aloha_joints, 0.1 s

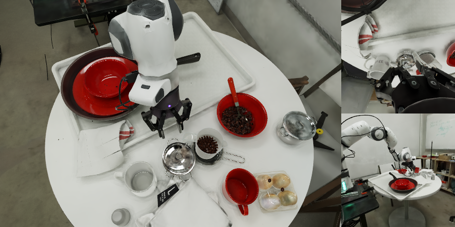R joints -7 59 12 -81 -25 161 18, 802 46 105, 37 1 -93, -2 100 0, 49. Camera 1028 -34 688, -43 15 -89, 31 95 1
[-0.126, 1.026, 0.201, -1.420, -0.431, 2.806, 0.319, 0.55]

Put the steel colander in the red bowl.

[-0.122, 1.024, 0.192, -1.421, -0.432, 2.806, 0.321, 0.56]
